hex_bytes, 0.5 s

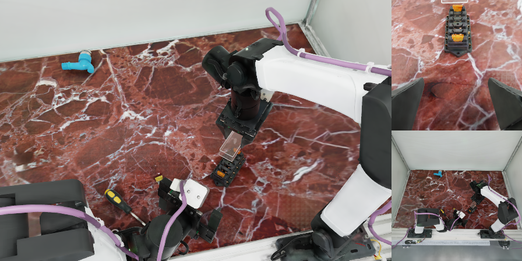R 93 620 403, 11 97 20, -84 -1 54, 36. L 10 683 276, 54 23 81, 83 1 -56, 89. Camera 724, 0 83 56, 100 0 0

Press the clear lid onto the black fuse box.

8C57E889380580D7BDFFF80080080080080080002F
